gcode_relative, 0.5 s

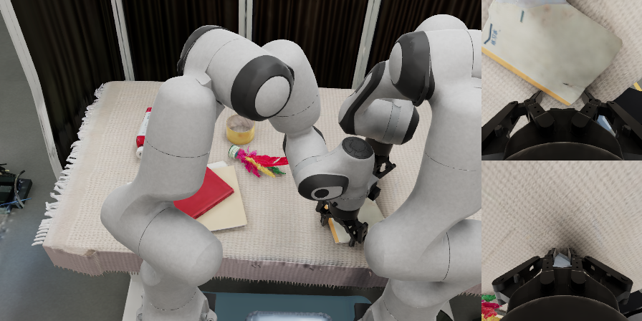R 457 -229 26, -8 10 -99, -67 -74 -2, 30. L 261 -139 7, 2 -2 -100, -67 -74 0, 85. Camera -516 67 1098, 68 5 -73, 7 -100 0

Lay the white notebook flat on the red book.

T1 G91 G1 X-0.1 Y-1.3 Z21.0 A-0.3 B0.1 C0.0 S29.8
T2 G91 G1 X1.1 Y1.0 Z24.8
